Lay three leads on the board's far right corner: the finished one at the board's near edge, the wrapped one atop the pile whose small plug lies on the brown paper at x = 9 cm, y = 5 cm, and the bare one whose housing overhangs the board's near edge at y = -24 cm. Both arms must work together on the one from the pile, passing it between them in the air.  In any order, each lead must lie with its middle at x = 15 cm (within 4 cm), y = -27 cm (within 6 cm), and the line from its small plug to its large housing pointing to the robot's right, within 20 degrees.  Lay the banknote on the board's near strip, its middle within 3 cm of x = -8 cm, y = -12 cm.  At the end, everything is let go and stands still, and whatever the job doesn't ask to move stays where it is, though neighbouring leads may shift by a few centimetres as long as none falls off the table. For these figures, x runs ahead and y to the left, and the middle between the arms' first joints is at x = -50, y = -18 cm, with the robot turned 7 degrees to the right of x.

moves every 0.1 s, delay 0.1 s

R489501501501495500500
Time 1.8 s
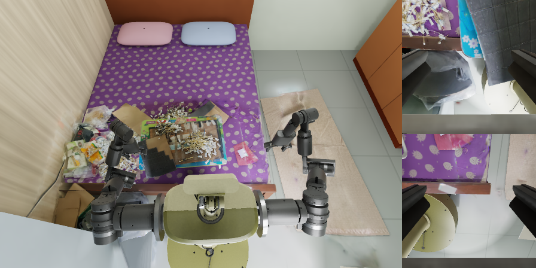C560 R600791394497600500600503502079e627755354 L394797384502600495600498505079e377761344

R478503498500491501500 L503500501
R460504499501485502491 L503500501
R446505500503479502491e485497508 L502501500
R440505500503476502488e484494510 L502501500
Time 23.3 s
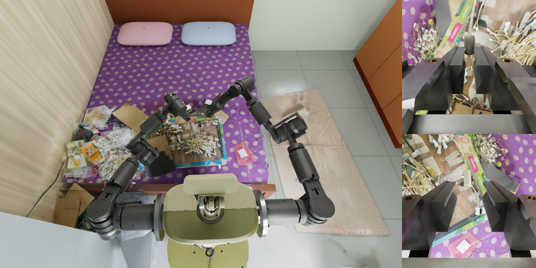C560 R500758444465588531533481592029e579705373 L469770441515594531557518420009e414720369

R496507502
R491513505
R489518506
R489520506
R491518505
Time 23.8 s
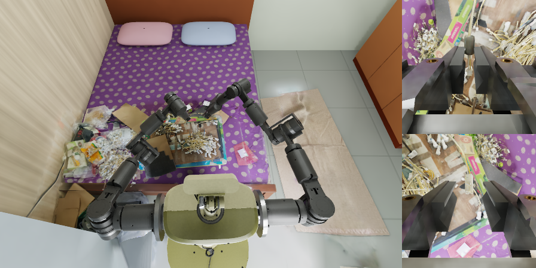C560 R496764445465589531533481592029e576706372 L469770441515594531557518420009e414720369

R493514504
R497507503500500500477
R499502501500500500477
R499500500500500500486
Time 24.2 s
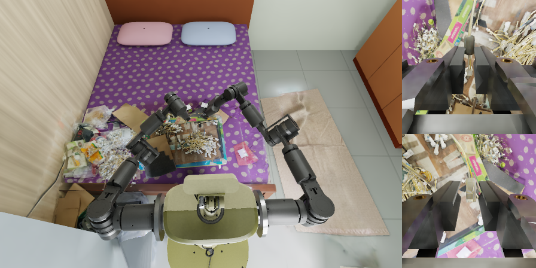C560 R494769447465589530533481593015e572707371 L469770441515594531557518420009e414720369

hold
hold
hold
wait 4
L499499500500500500519
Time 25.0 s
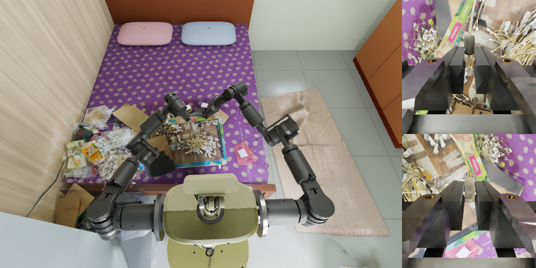C560 R494769447465589531533481593011e572707371 L469770441514594531556518419009e414720369

L500499500500500500519
L499496499500500500519
L497493498500500500508
R510507502499502502490 L487490500500501501514
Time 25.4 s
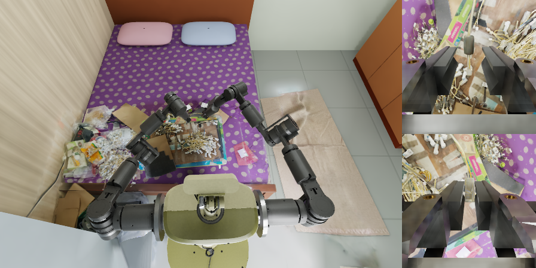C560 R494769447465589531533481593011e573708371 L469769441514594531557518420029e413720369

R521515504497504503490 L477489502500501500512
R538530507494508505490 L477491503500500500515
R547537509492511507490 L481492503500500500510
R541551507493509505490 L490495502500500500506
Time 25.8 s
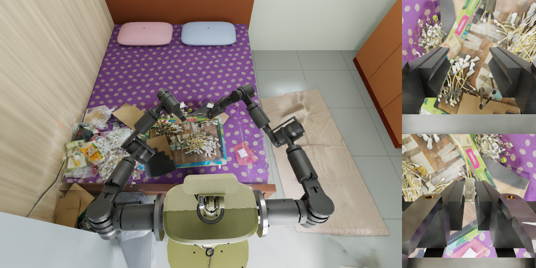C560 R504777449462588528542489590011e582715373 L461765442514594531556518419045e408719370

R529559505496506504490 L497499501
R514557502498503502490
R504552500
R500537499
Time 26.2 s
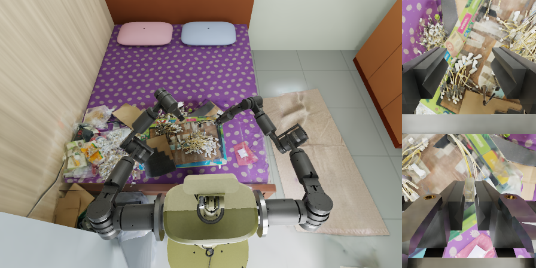C560 R516801452460588526549496587011e591729372 L459764442514594532557518420048e407719370

R499525499
R500513500500500500514
R500504499500500500511
R500501500500500500509
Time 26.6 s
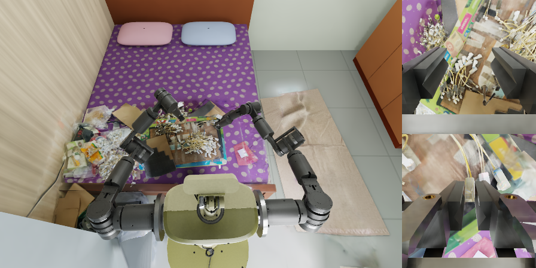C560 R515809451460588526549496587015e589733370 L459764442514594532557518420048e407719370

hold
hold
hold
hold
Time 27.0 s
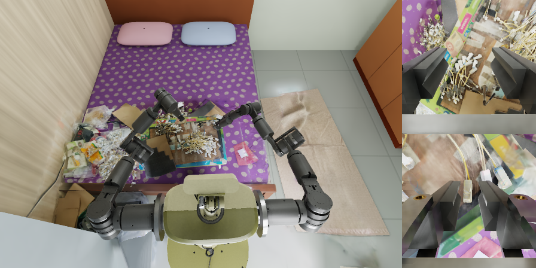C560 R515810451460588526549497587020e590733370 L459764442514594532557519420048e407719370

R505489496 L498507509501495498508
R510478493 L497515518501490495508
R526468488500500499507 L494528530502483492520
R538460483500500500507 L492537540503476489517
R547462483500500500515 L493547537503477490515
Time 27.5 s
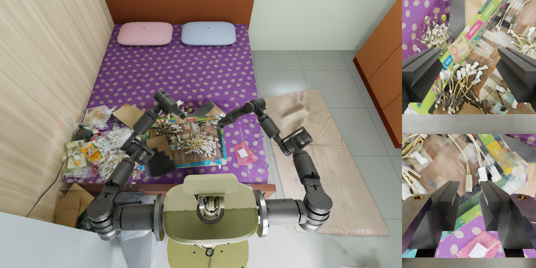C560 R521798447459587526549497587023e600733371 L457773452516591538573514433063e406724369

R551468482500500499511 L496553531503480491507
R539477487500500499511 L496558525502481491500
R527485492500500500506 L498560521502482491500
R512492496 L500555517502487494500
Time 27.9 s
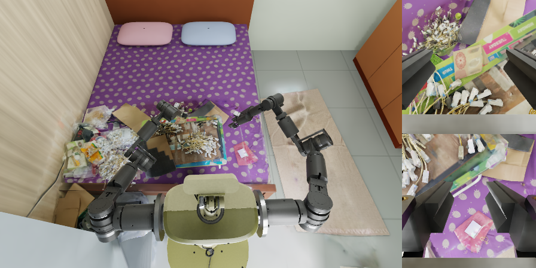C560 R540786441460588526548496587037e618730369 L454796466515587547592505461072e408736365

R504499499 L500550514501491496500e508505497
L501537510500495498500e507497501
L501526506
L502511504
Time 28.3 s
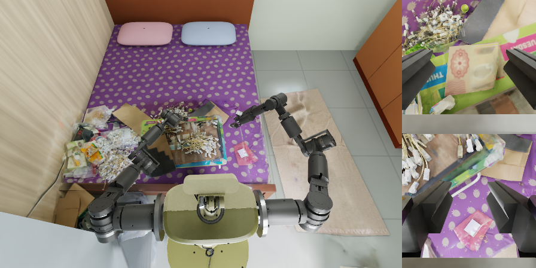C560 R542784441460588526549496587038e621730368 L453816471513586549596500473072e411739364

L501502501
hold
hold
hold
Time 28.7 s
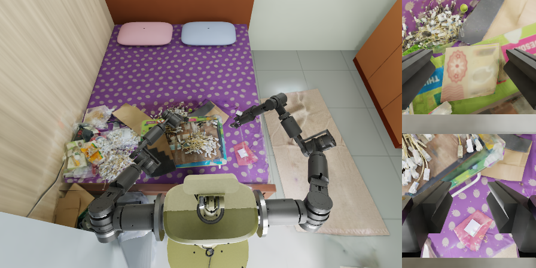C560 R542784441460588526549496587038e621730368 L453818471514586550596500473072e413738364

L501501500501500499495
L501502500501501499495
L501504500500501500495
L500502501500500500494
L500501501500500500495
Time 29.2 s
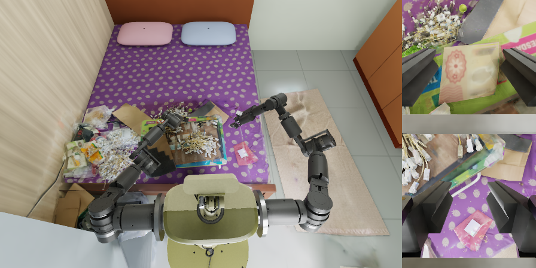C560 R542784441460588526549496587038e621730368 L454819471514586550596500472067e413738364

L502501501
L501501501e495497502
L500501501e493498503
L499502501
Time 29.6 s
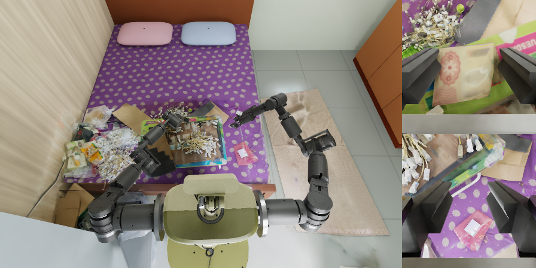C560 R542784441460588526549496587038e621730368 L455819471515586550596500472062e414737364

L500503500
L501502500
hold
L500501501
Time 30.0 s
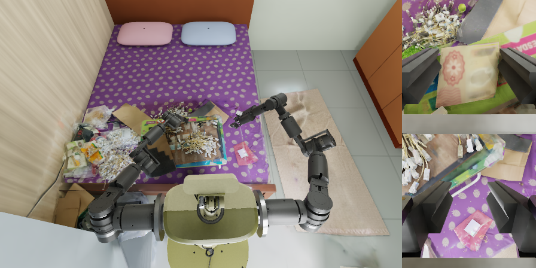C560 R542784441460588526549496587038e621730368 L454820472515586550596500472062e413736365

L500502501
L500500500
L500500500
hold
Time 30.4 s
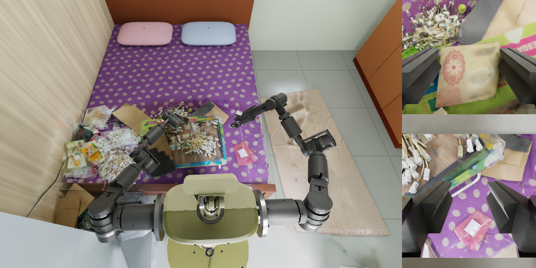C560 R542784441460588526549496587038e621730368 L455820472515585550596500472062e414736365

hold
L500500500500500500495
L500499500500500500495
L500499500500500500494
L500500500500500500494
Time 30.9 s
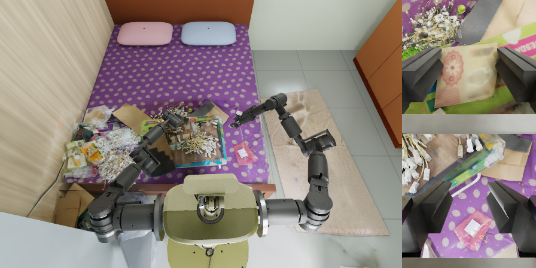C560 R542784441460588526549496587038e621730368 L455820472515585550596500472057e414736365

L500500500500500500494
L500500500500500500494
L500500500500500500494
L500500500500500500494
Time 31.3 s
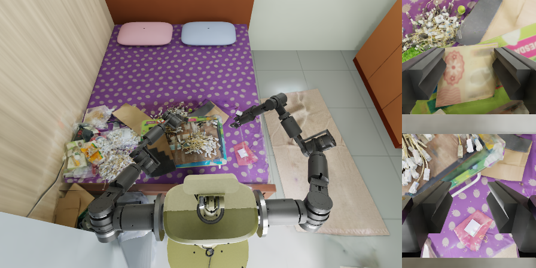C560 R542784441460588526549496587038e621730368 L455820472515585550596500472051e414736365

L500500500500500500494
L500500500500500500495
L500500500500500500495
L503498503500500500507
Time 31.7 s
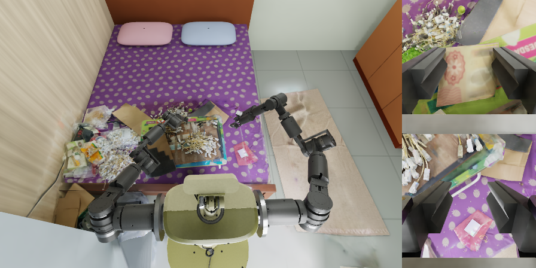C560 R542784441460588526549496587038e621730368 L455819472515585550596500472050e414735365

L507495505
L505473504
L503453502
L499470502
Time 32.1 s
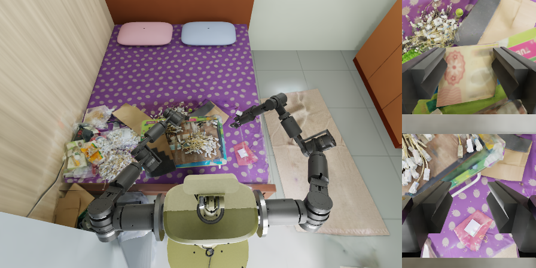C560 R542784441460588526549496587038e621730368 L457812473515585550596500471050e416732366

L498494501e496494503
Le499495502
hold
hold
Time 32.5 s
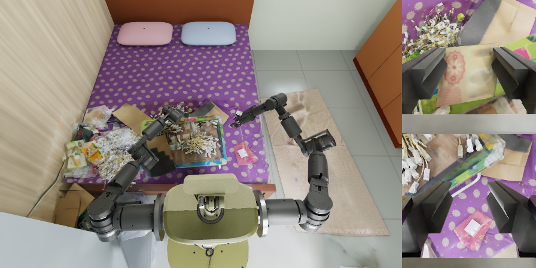C560 R542784441460588526549496587038e621730368 L457808473515586550596500472050e413730367

hold
hold
hold
L501490495
L502481490
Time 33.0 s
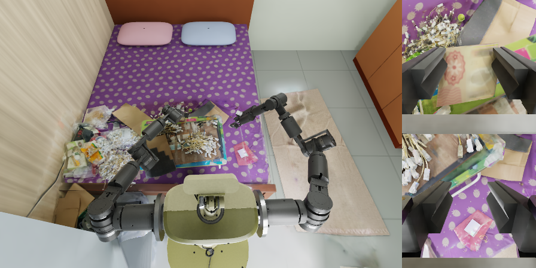C560 R542784441460588526549496587038e621730368 L457807473515585550596499472050e412730367

L500467482
L501455476
L501450473
L502449472
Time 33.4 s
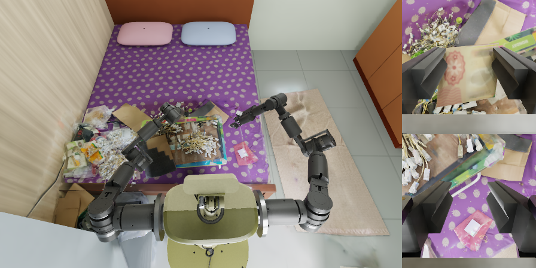C560 R542784441460588526549496587038e621730368 L458791465515585550596499472050e404732367

L503455465
L505460458500499500500
L505472450501494500500e506515495
L506482445502491500500e515523492
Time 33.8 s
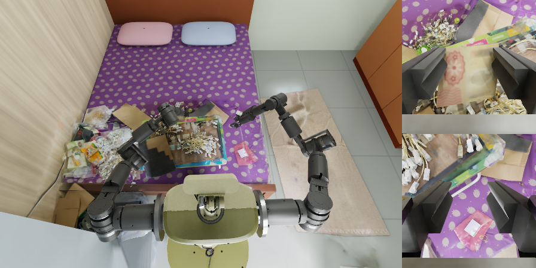C560 R542784441460588526549496587038e621730368 L460771448514585551597500475050e401732367

L507493442501491500500
L507499441501491500500
L507507441502491501500
L507512442502491501500
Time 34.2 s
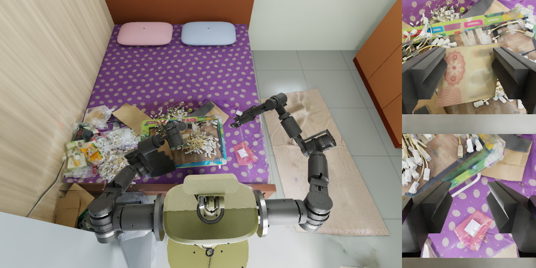C560 R542784441460588526549496587038e621730368 L464769423505584554600500490050e408742363

L507526450501494500500e523537476
L506539458501497500500e523553461
L504551469
L503558479
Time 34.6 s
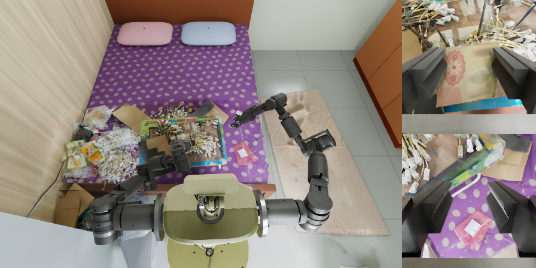C560 R542784441460588526549496587038e621730368 L467782403500582557600501498050e418759350

L501558483
L501555485
L501542491
L500531495
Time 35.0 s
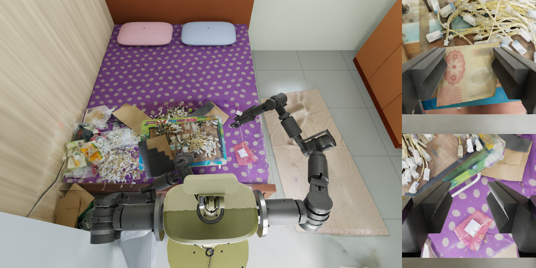C560 R542784441460588526549496587038e621730368 L469805397501583556600500498050e420778328

L500523498
L500519498e501509481
L500510499500500500522e507507482
L500503499499500500522
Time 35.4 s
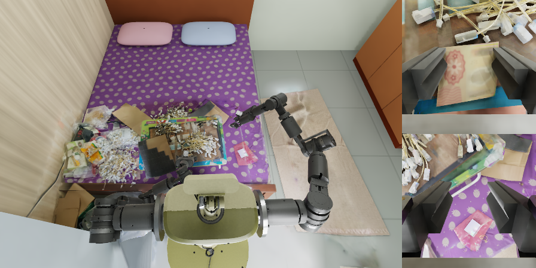C560 R542784441460588526549496587038e621730368 L468814396500583556600501498052e418783321

L500500500500500500517
hold
hold
hold
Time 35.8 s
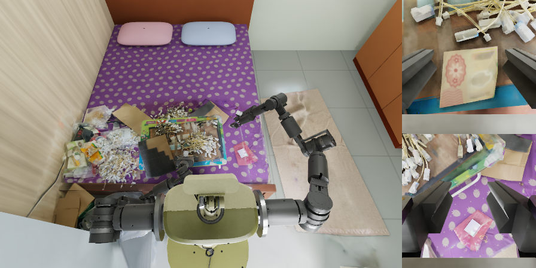C560 R542784441460588526549496587038e621730368 L468814396500583556600501498071e419783320

L501491499
L501483498
L494469497495501500506
L487459496491503501506
L480459498486504501506
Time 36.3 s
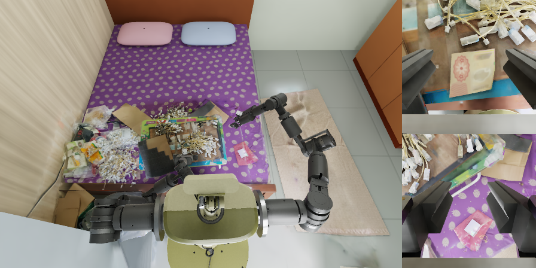C560 R542784441460588526549496587038e621730368 L467805394501586552600501497073e423779324

L473463498482505501500
L480472499487504500500
L488482500492502500500e493479529
L494492500496501500500e490488519
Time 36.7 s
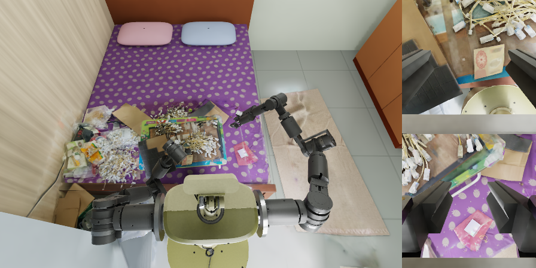C560 R542784441460588526549496587038e621730368 L458791393503594533600500490075e429768338

L497497501
hold
hold
hold
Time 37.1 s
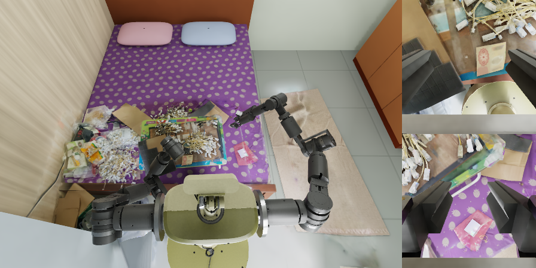C560 R542784441460588526549496587038e621730368 L456789393503595531600500490075e427766342

hold
hold
hold
hold
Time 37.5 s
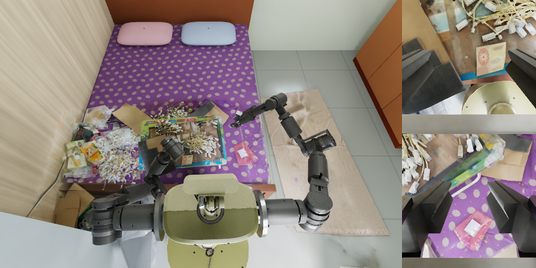C560 R542784441460588526549496587038e621730368 L456789393503595531600500490075e427766342

hold
hold
hold
hold
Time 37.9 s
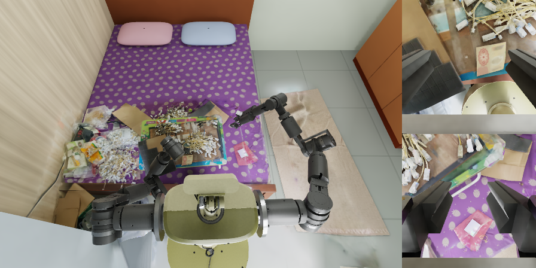C560 R542784441460588526549496587038e621730368 L456789393503595531600500490075e427766342

hold
hold
hold
hold
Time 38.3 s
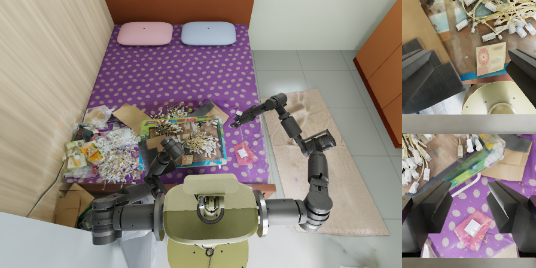C560 R542784441460588526549496587038e621730368 L456789393503595531600500490075e427766342

done
